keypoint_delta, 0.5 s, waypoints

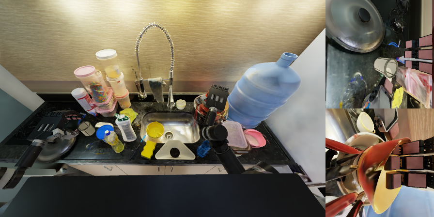R 317 529 578, -43 9 90, 90 13 42, 0, tips -16 93 161, -26 98 129, -24 100 89, -22 119 66. L -566 598 364, 77 31 55, 63 -24 -74, 87, tips -26 -96 160, 3 -186 191, -4 -210 167, -4 -228 136. Base. Camera 724, 0 75 67, 100 0 0

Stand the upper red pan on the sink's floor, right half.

R505429488501499501501499501t500500500i500500500m500500500r500500500 L500500500498501503503499497i500500500m500500500r500500500 B500500500
